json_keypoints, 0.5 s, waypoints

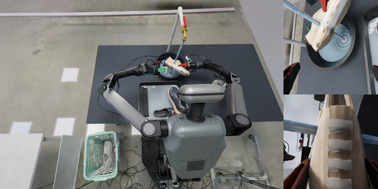R 551 -89 189, 5 98 -20, 23 -21 -95, 63. L 472 104 297, 41 -61 -68, -83 5 -55, 91. Camera -67 288 1166, 36 -2 -93, -6 -100 0
{"right": {"points": [545.0, -206.5, 213.1, 541.8, -80.5, 228.7, 560.6, -97.6, 149.6]}, "left": {"points": [422.7, 177.4, 378.0, 425.4, 106.7, 266.4, 517.7, 100.6, 327.5]}}

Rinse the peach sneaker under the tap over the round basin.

{"right": {"points": [544.2, -204.7, 216.0, 543.3, -82.9, 212.1, 553.6, -91.4, 171.9]}, "left": {"points": [423.5, 176.6, 378.8, 425.4, 106.7, 266.6, 518.3, 100.2, 327.2]}}
